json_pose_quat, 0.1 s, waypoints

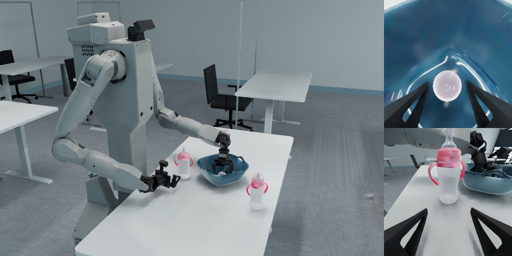R 327 -99 51, 28 94 -18, 96 -29 0, 89. L 572 35 27, 10 -63 -77, -99 -16 0, 79. Camera 994 -1663 951, -31 89 -34, 94 33 0
{"right": {"position": [0.327, -0.099, 0.051], "rotation": [0.384, -0.615, -0.457, -0.515], "gripper": 0.089}, "left": {"position": [0.572, 0.035, 0.027], "rotation": [0.221, 0.715, -0.610, 0.260], "gripper": 0.079}}

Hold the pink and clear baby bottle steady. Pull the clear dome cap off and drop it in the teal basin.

{"right": {"rotation": [0.384, -0.614, -0.459, -0.515]}, "left": {"position": [0.571, 0.029, 0.120], "gripper": 0.080}}
